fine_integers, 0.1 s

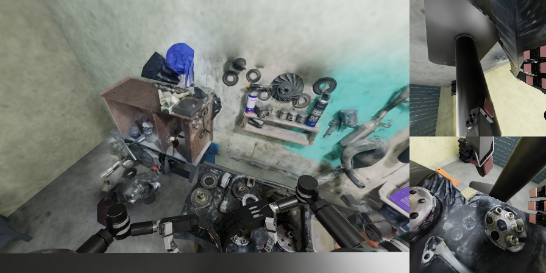R 278 -212 76, -94 35 -3, 25 61 -75, 114, tips -36 85 166, 54 207 224, 49 233 199, 46 250 165. L 248 56 91, -65 -63 42, -17 66 73, 113, tips -31 -93 163, 44 -214 209, 36 -239 184, 29 -252 149. Base. Camera 108 -2 914, 71 0 -71, 0 -100 0
27774,-21184,7598,-9189,-13311,3872,11377,-3614,8544,16609,5434,20680,22436,4868,23333,19929,4629,24958,16534,24832,5605,9123,8592,-7539,-1452,11281,-3090,-9324,16255,4388,-21376,20925,3570,-23851,18356,2938,-25223,14923,0,0,0

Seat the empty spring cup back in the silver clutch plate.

27822,-21292,7781,-9189,-13312,3868,11406,-3574,8573,16588,5367,20646,22407,4794,23297,19904,4604,24950,16530,24883,5481,9295,8577,-7535,-1472,11345,-3086,-9327,16253,4379,-21372,20923,3503,-23813,18335,2932,-25213,14917,-1,1,-2
